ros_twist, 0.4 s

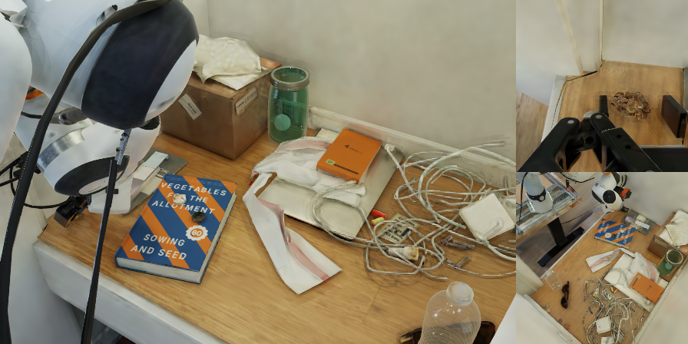R 400 407 20, -18 56 -81, 95 30 0, 55. Camera 116 -314 662, 59 51 -62, 66 -76 0

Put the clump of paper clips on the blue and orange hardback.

twist: {linear: {x: -0.001, y: 0.000, z: 0.000}, angular: {x: 0.00, y: 0.00, z: 0.00}}
gripper: {position: 0.009}
